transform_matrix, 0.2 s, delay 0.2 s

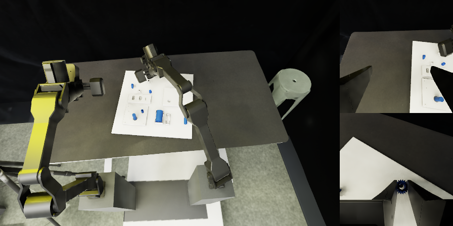R 564 1 53, 54 23 -81, 40 -92 1, 12. L 352 246 265, 75 -1 -66, -2 -100 -1, 86. Camera -115 -49 865, 47 -3 -88, -8 -100 0
right matrix: 0.740 0.403 0.538 0.564 0.331 -0.915 0.230 0.001 0.585 0.008 -0.811 0.053; gripper: 0.012
left matrix: 0.660 -0.021 0.751 0.352 -0.019 -1.000 -0.012 0.246 0.751 -0.006 -0.660 0.265; gripper: 0.086

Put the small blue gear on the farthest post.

right matrix: 0.739 0.403 0.540 0.564 0.330 -0.915 0.231 0.001 0.587 0.007 -0.809 0.048; gripper: 0.000
left matrix: 0.660 -0.022 0.751 0.352 -0.019 -1.000 -0.013 0.246 0.751 -0.006 -0.660 0.265
